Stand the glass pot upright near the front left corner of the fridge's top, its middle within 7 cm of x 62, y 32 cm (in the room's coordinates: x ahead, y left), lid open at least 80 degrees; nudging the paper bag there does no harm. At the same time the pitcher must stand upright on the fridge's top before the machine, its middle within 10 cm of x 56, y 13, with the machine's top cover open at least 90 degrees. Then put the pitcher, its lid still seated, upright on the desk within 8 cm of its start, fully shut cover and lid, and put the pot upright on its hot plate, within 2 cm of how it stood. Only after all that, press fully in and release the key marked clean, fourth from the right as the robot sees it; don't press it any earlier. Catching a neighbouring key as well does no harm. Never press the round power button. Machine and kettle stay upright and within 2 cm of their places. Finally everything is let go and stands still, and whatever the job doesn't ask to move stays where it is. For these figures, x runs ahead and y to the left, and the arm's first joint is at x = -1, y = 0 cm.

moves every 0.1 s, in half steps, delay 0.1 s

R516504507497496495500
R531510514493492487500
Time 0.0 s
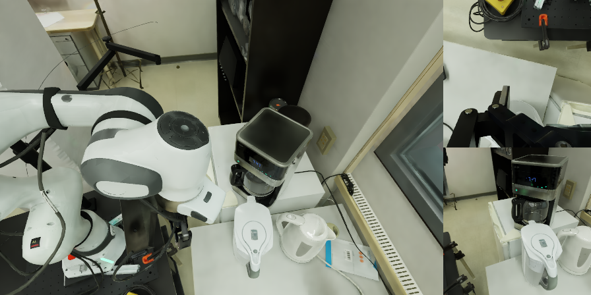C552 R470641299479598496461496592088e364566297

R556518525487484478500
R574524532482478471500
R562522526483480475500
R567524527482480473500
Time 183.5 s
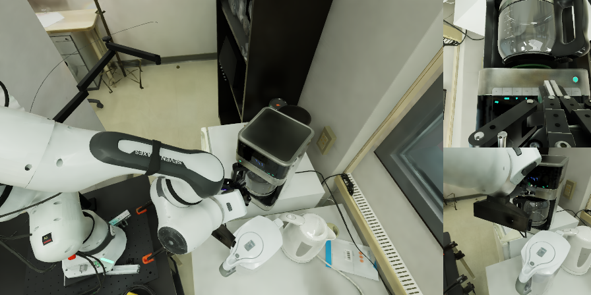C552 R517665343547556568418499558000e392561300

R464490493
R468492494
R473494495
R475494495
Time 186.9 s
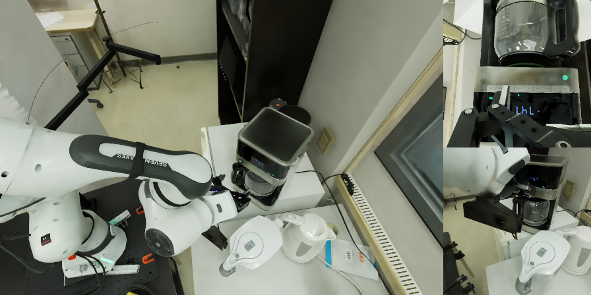C552 R513664342548555568419500558088e386562297

hold
hold
hold
hold
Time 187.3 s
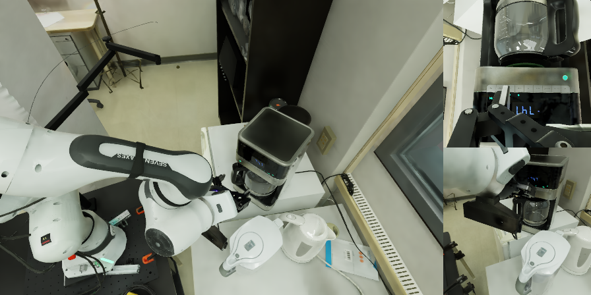C552 R513664342548555568419500558088e386562297

hold
hold
hold
hold
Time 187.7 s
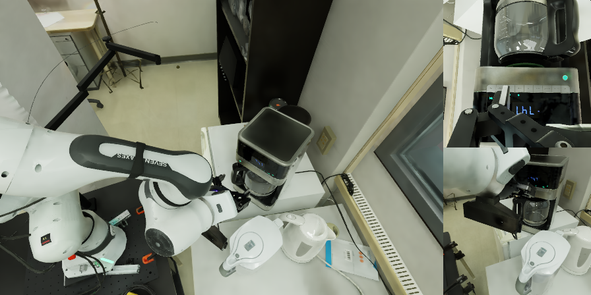C552 R513664342548555568419500558088e386562297

hold
hold
hold
hold
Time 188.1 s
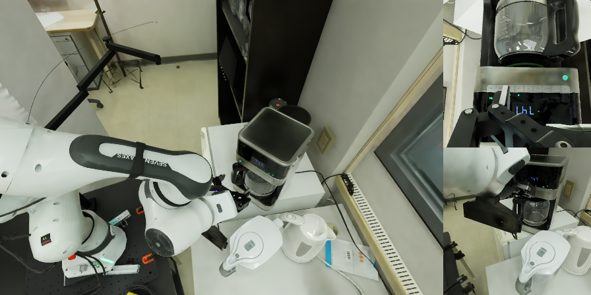C552 R513664342548555568419500558088e386562297

done
